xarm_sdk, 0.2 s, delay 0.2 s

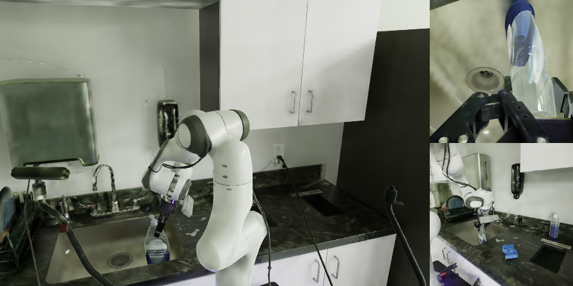R 471 129 54, 13 35 -93, -92 39 2, 48. Camera -717 366 818, 88 -38 -29, -39 -92 0
arm.set_servo_cartesian([470.9, 128.8, 54.5, 178.6, 21.6, -113.8])
arm.set_gripper_position(462)

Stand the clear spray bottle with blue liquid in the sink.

arm.set_servo_cartesian([478.9, 129.9, 38.5, 179.0, 21.8, -113.1])
arm.set_gripper_position(76)
